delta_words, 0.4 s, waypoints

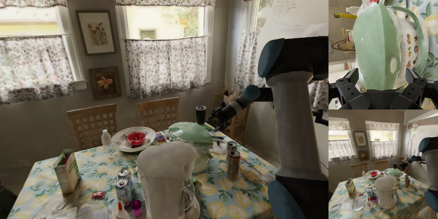R 251 461 897, -84 50 -22, 48 87 13, 85. Camera 693, -2 36 93, 100 6 0

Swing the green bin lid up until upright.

R left 42 down 31 near 13 tipaway 0
